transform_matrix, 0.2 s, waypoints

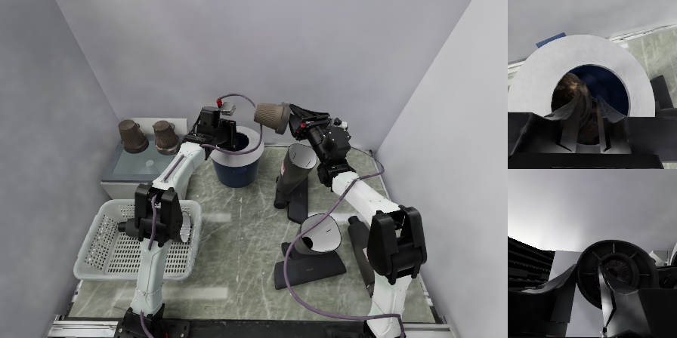R 580 -63 374, 88 42 22, 12 24 -96, 31. L 623 134 188, 78 -38 -50, -32 -93 20, 23. Camera -60 33 867, 63 2 -78, 6 -100 2
right matrix: 0.454 0.123 0.882 0.580 -0.877 0.238 0.418 -0.063 -0.158 -0.963 0.216 0.374; gripper: 0.031
left matrix: 0.543 -0.315 0.778 0.623 0.001 -0.927 -0.376 0.134 0.840 0.205 -0.503 0.188; gripper: 0.023

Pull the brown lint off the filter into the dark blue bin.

right matrix: 0.461 0.122 0.879 0.579 -0.874 0.235 0.426 -0.061 -0.155 -0.964 0.215 0.373; gripper: 0.000
left matrix: 0.537 -0.284 0.794 0.625 0.029 -0.935 -0.354 0.136 0.843 0.213 -0.494 0.185; gripper: 0.022
